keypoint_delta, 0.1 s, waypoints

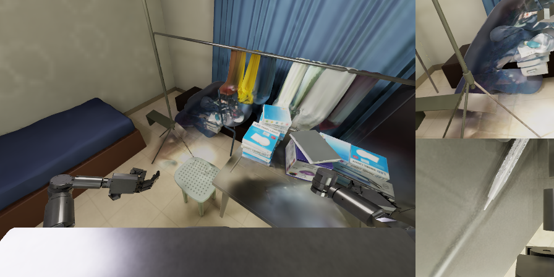R 754 732 226, 14 98 -12, -78 18 60, 17, tips -60 -77 127, -62 -100 124, -37 -115 122, -6 -90 64. L -382 688 389, -31 47 82, 94 7 32, 129, tips -62 47 147, -95 192 126, -74 219 119, -11 105 32. Base. Camera 746, 0 72 69, 100 0 0

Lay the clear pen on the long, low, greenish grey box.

R500502499503500499497502505t500500500i500499501m500499501r500500498 L500499500501501499500501501t500500500i500500500 B500500500
